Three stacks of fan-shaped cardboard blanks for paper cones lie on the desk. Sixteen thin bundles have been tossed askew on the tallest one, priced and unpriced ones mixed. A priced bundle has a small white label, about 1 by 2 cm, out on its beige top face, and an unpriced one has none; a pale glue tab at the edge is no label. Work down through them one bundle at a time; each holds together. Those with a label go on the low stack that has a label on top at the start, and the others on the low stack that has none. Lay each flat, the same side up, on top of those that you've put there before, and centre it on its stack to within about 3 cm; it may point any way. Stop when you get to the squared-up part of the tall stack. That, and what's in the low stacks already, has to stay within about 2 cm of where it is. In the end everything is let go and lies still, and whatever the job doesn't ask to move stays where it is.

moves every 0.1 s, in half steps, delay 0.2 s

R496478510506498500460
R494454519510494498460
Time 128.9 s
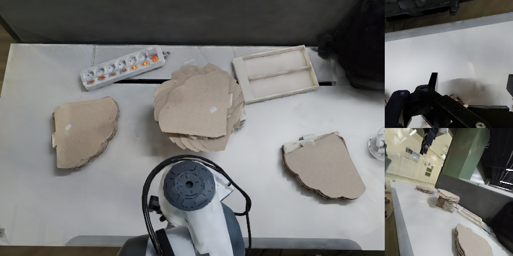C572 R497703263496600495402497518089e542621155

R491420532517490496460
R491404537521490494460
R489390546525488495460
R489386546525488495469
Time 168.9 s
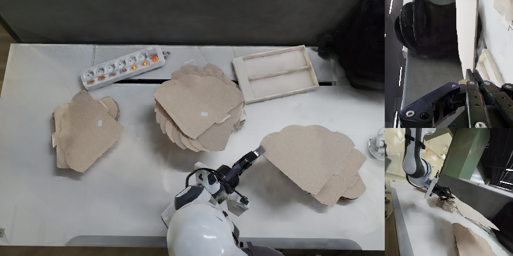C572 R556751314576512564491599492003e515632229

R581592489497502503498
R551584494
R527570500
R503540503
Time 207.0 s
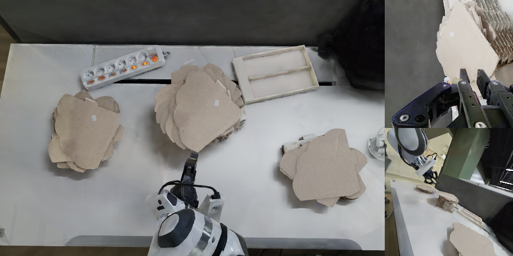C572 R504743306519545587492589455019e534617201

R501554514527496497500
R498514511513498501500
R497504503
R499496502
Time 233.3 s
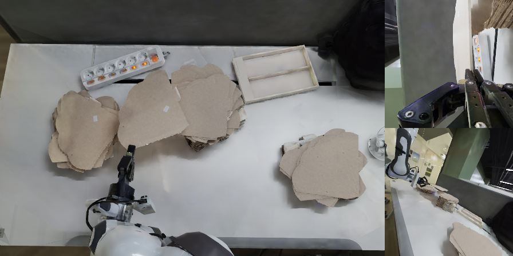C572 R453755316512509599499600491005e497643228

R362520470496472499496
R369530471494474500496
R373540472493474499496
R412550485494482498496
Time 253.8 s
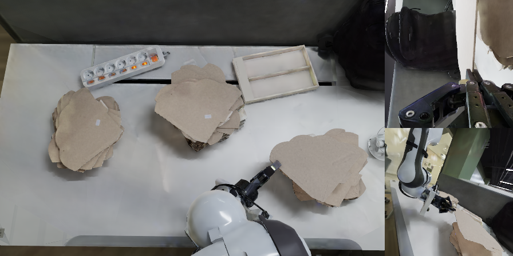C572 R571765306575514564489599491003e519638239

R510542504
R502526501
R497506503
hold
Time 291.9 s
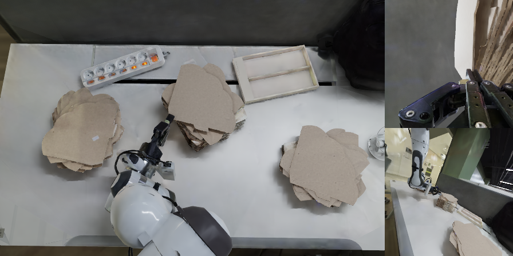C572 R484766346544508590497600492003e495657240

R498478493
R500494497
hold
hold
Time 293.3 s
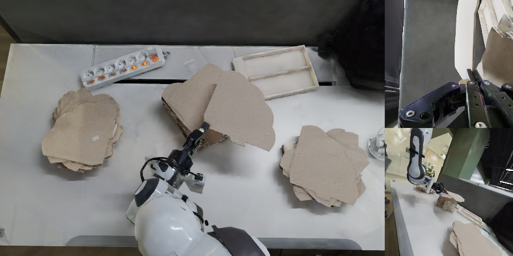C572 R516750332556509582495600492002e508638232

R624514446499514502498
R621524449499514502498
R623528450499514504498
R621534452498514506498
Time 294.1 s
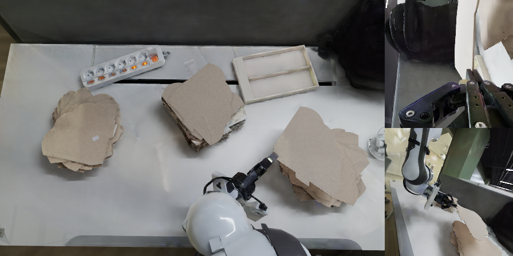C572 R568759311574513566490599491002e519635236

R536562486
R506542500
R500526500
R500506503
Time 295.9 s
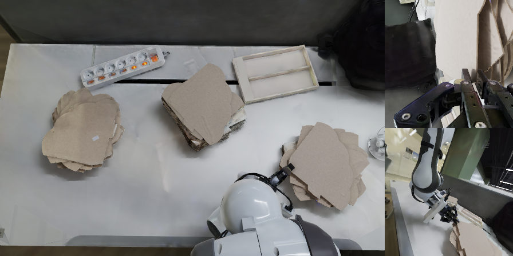C572 R581776306572539558470592476014e528636240

R454470476500498500500
R446448482499494502500
R430420492496490505500
R417406494492486506500
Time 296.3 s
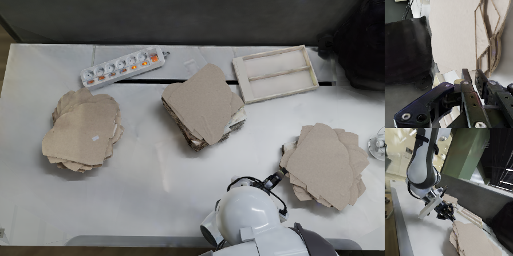C572 R573774303570541558468591474014e529631234

R405400499492484506500
R405404499492484506500
R405408502492484506500
R403410505491482508500
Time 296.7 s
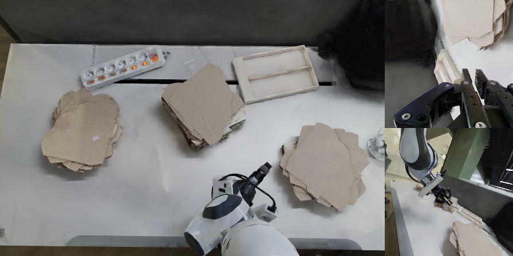C572 R556755303561547564468589467014e536619213

R401410507491482508505
R401412507489482506505
R400414508489480506505
R396416510488480508500
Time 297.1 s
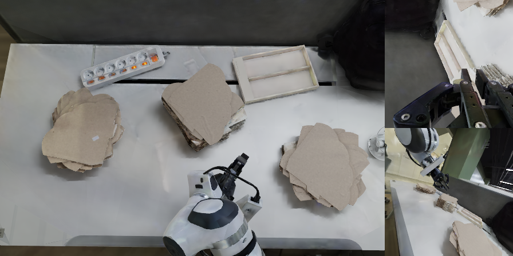C572 R535736305550553569468585457017e545615193

R397418511486480507500
R393420510488480505500
R397428511488480505500
R404436509488482505500
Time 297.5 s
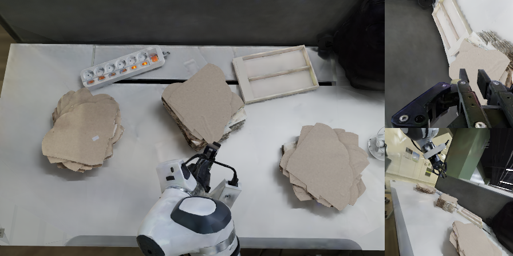C572 R514718308536560571472580446020e550615184

R428454509489486504500
R447468506493490502500
R479492503
R493498499
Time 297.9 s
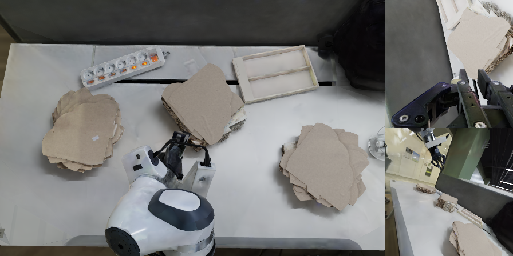C572 R496705311526566570477575438020e551615184

R501504496
hold
hold
hold
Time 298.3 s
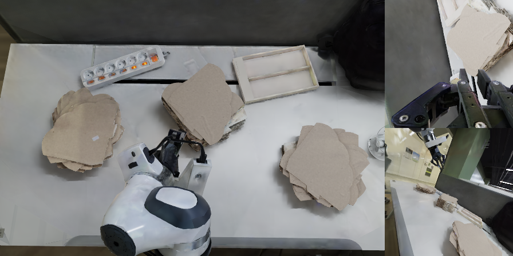C572 R495705311525567570477575437020e550615185

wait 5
R511524499504496498500
R523550498511494496500
R540592500521488494500
R546612503527484494500
R547628504528482495500
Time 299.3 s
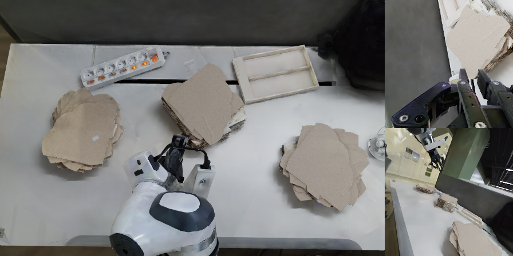C572 R498711310525563574481578440020e550615186

R547626507530482497500
R546628511531484495500
R546632511530484497500
R535624517528486498500
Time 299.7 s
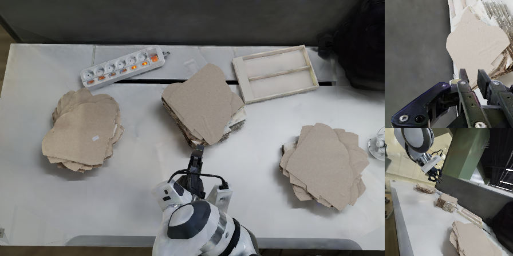C572 R508736310518547587491588454020e540616198

R527614524525486498500
R515584526518492500500
R505560525511496502500
R497520516
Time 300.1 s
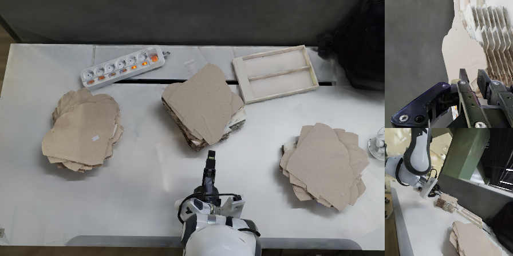C572 R517761313511529595498596471020e523625221

R499508504
hold
hold
hold
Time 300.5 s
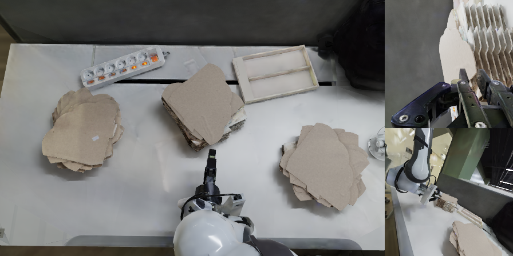C572 R517766316510526596497597474020e517631229

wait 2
R500512503510498498500
R502522507521498497500
R501534514525500498500
R499532523523502498500
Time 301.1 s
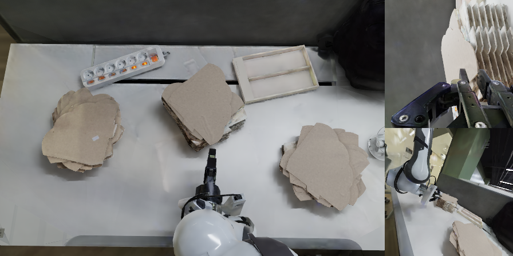C572 R517766316510521597498598479020e516634231

R499510534514502499500
R505502536
R505498534
R504500532
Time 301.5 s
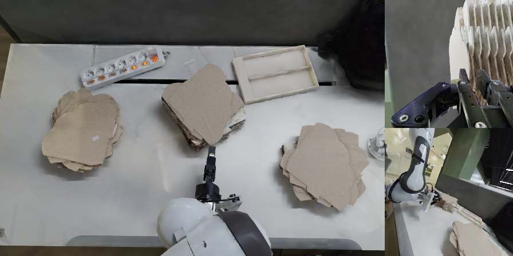C572 R518771321510508599499600492020e507646240

R501500517
R500502506
R498502499498500499480
R497500500498500499480
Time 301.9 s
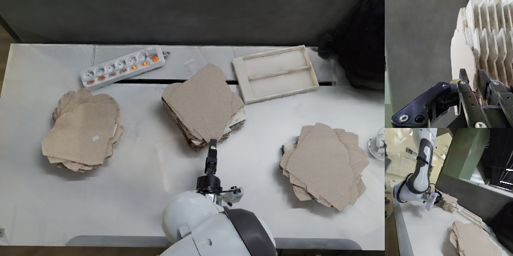C572 R518770326510508599499600492020e509646241

R497494500500500500484
R499488502500500500494
R500472497
R500454494
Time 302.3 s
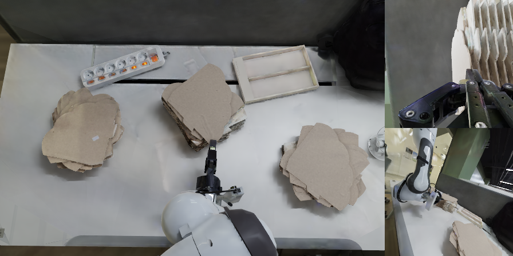C572 R518770326510509599499600492003e509644240

R499446492
R499452492
R500476494
R501492498
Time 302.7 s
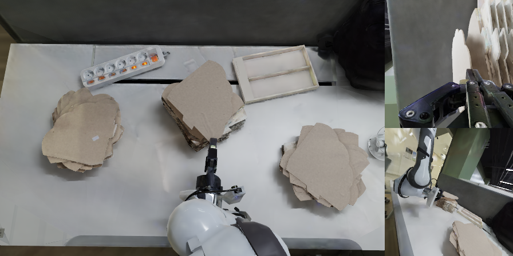C572 R518761325511509599499600491003e513638235

R500502500
Re490504496
Re488502495
hold
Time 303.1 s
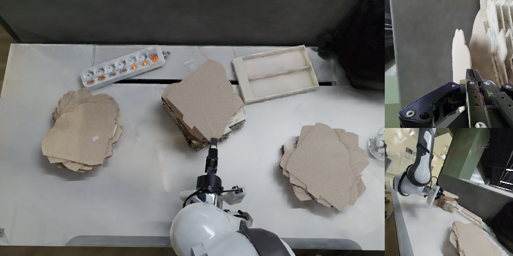C572 R518759324510509599499600491003e514635233

hold
hold
hold
hold
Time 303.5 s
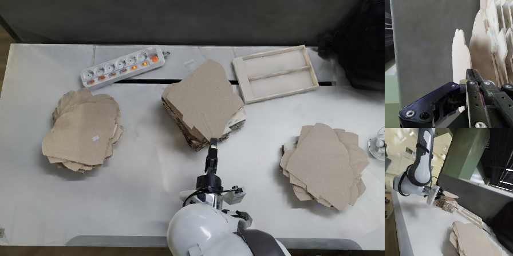C572 R518759324510509599499600491003e513635233

R525500487500508500498
R548498473500518500498
R582496449500532500498
R599490438500540500498
R611492430500546500498
R613494431500546500498
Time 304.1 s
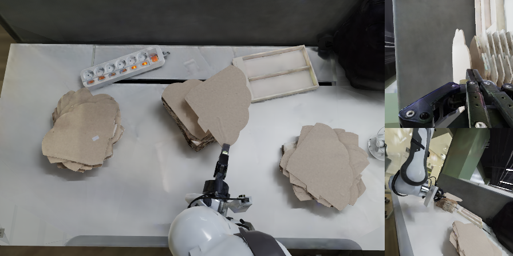C572 R531759318527509596497600491003e514635232

R614500430500548500498
R616502428499548502498
R614504430497546503498
R614506433496546505498
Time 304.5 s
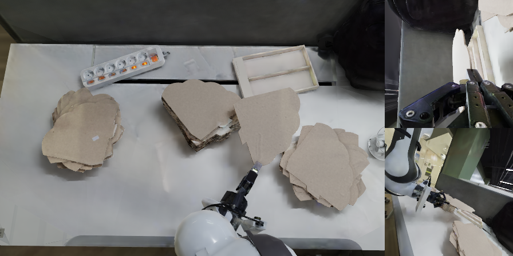C572 R555759303558510581494600492003e516633232

R610518434496544505498
R602530438495542506498
R565546462497526503498
R534556482499514502498
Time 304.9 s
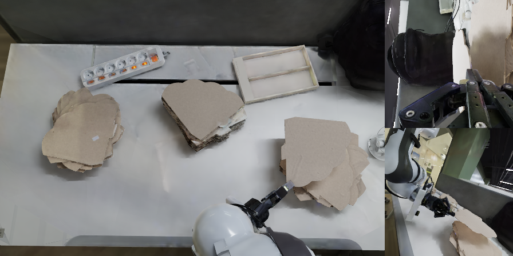C572 R579762289581514557489599492003e520634235

R505544497
R501526498
hold
hold
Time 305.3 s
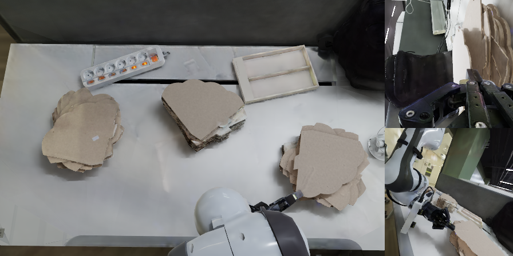C572 R586771285586515549487599492003e519641243

hold
hold
R501504498495500509514
R501510498491500516507
R504514501485500527509
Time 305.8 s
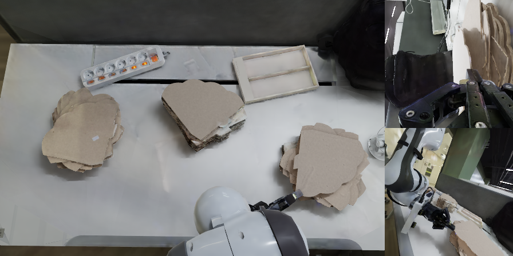C572 R586772285586516549486599492004e520641243

R506518502482500530500
R500514500486498525500
R496508499491498516500
R475504486496498505500
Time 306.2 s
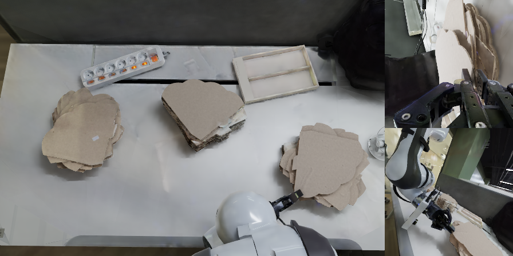C572 R586775285581536546469593483014e527634238

R462498480
R448470487500496500500
R443446501499492504500
R433414519496486507513
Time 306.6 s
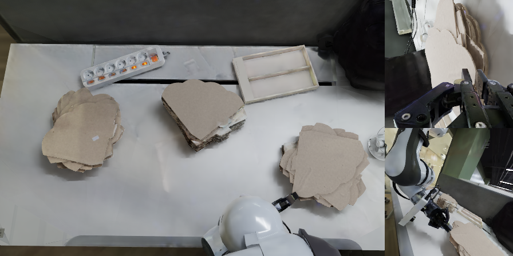C572 R581775283579541546465591479014e530630233

R418402527493480508513
R403398532493476508519
R403404532492476509509
R403408535491476508518
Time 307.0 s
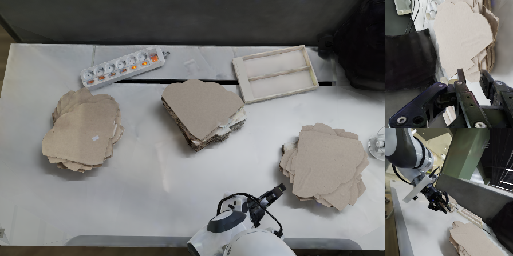C572 R565758288571545554464589473027e536619212

R402410536491476508509
R398412535491476508518
R395416536491476508510
R392418536489476506518
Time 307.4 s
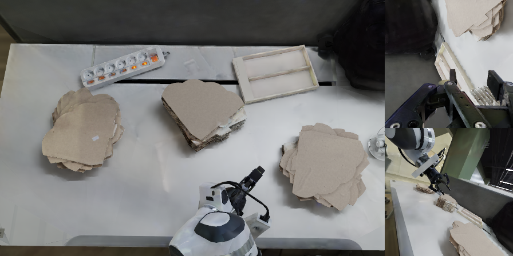C572 R545738296557552563465585462047e547615190

R389422533489476506510
R386426533489474506518
R385428532489474506509
R389434530488476505516
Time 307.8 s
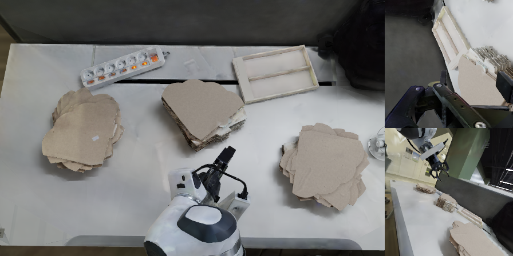C572 R522721304542559569469581450068e551615182

R393440529489478504508
R418460521492484503510
R443474514493488502500
R475492505496494502500
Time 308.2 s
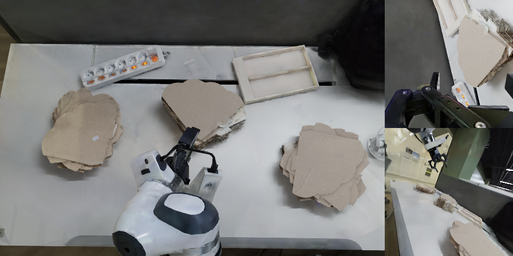C572 R500708309528565570476576440086e551615183

R490498502
hold
hold
hold
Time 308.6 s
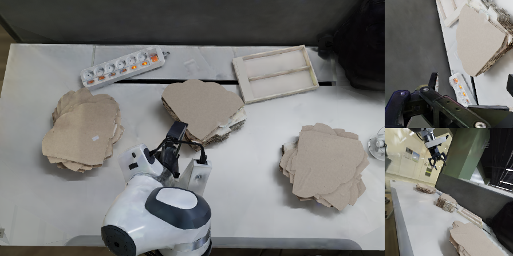C572 R495705311525567570477574437088e550615185

hold
hold
hold
hold
